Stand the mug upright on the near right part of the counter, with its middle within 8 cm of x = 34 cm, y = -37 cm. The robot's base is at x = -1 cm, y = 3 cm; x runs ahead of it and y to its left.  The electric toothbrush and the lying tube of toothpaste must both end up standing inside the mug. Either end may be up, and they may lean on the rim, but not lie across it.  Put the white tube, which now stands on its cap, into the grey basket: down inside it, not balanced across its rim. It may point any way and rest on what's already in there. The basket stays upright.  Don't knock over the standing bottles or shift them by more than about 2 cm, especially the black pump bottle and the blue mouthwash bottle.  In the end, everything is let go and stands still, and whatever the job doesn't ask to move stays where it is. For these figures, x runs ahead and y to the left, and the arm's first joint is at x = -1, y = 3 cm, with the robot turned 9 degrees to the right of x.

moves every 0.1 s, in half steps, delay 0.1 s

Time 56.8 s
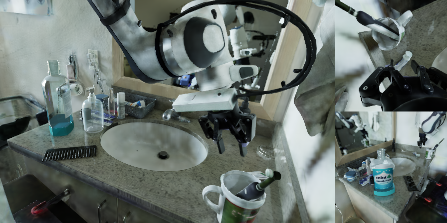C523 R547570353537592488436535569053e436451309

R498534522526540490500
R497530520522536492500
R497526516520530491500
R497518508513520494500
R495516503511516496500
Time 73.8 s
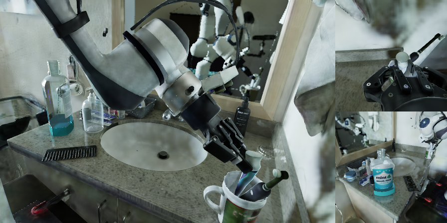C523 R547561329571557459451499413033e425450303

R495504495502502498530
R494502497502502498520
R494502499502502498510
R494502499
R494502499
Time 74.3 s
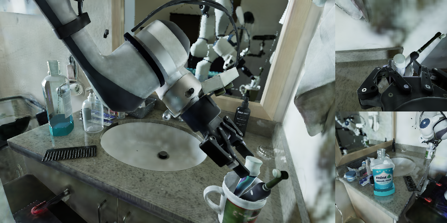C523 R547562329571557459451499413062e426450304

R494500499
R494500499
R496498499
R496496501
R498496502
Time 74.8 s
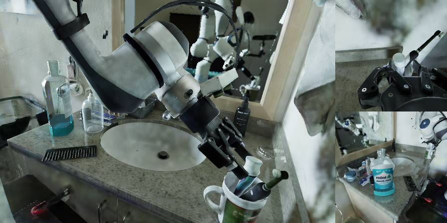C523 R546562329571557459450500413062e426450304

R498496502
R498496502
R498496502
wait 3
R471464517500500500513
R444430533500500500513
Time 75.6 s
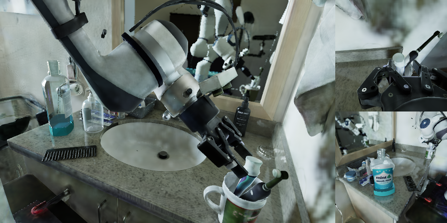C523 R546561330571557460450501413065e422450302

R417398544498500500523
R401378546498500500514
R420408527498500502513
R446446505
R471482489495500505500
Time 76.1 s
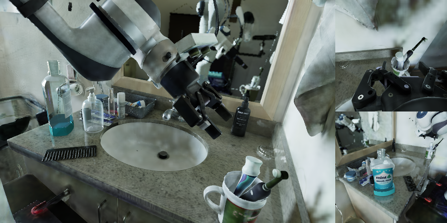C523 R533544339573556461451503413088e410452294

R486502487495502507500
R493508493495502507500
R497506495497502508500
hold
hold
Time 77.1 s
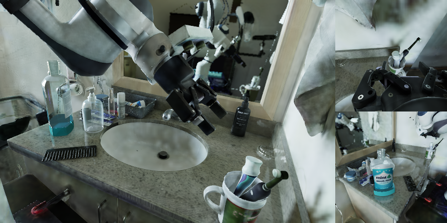C523 R531544337571558460451500413088e406453291

hold
hold
hold
hold
hold
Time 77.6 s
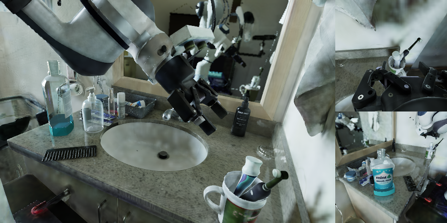C523 R532544337571558459451500413088e407453292

hold
hold
hold
hold
hold
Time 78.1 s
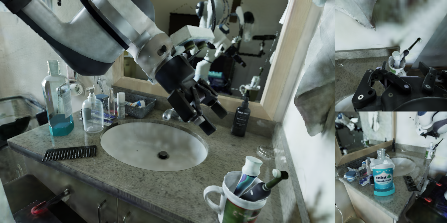C523 R532544337571558459451500413088e407453292

hold
hold
hold
hold
hold
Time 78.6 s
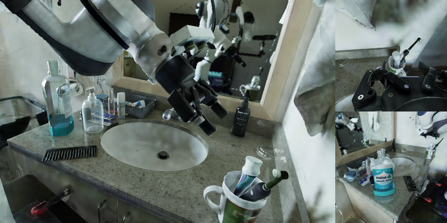C523 R532544337571558459451500413088e407453292

done
